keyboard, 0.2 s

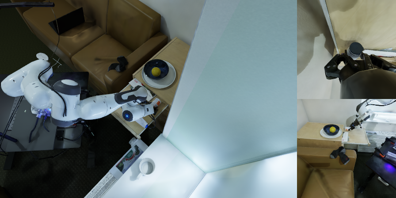R 41 1249 591, 46 71 53, -75 0 66, 49. Camera 1434, 0 89 46, 100 0 0

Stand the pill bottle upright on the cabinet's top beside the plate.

> r17 x41
